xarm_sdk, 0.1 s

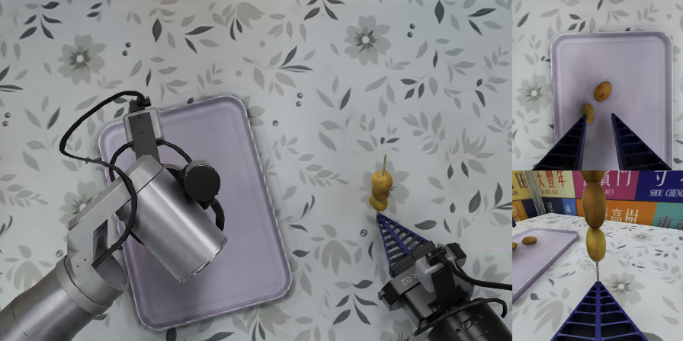R 349 -149 54, 85 49 -19, 50 -86 0, 2. L 394 135 81, 37 8 -93, 23 -97 0, 33. Camera 134 28 1151, 26 -1 -97, -3 -100 0
right.set_servo_cartesian([349.2, -149.3, 53.9, -179.8, -78.8, 30.0])
right.set_gripper_position(13)
left.set_servo_cartesian([394.2, 135.4, 81.0, 179.7, -22.0, 13.2])
left.set_gripper_position(275)

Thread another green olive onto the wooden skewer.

right.set_servo_cartesian([349.3, -149.3, 53.8, -180.0, -78.9, 30.2])
right.set_gripper_position(0)
left.set_servo_cartesian([385.7, 142.1, 68.2, 179.5, -22.2, 13.0])
left.set_gripper_position(285)
